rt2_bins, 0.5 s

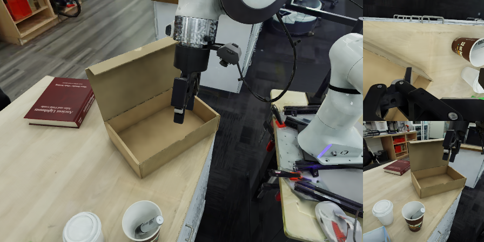R 467 227 239, 4 39 -92, 12 91 40, 88. Camera 404 617 640, 12 -68 -73, -98 -17 0

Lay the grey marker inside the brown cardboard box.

0 134 173 117 108 147 136 0
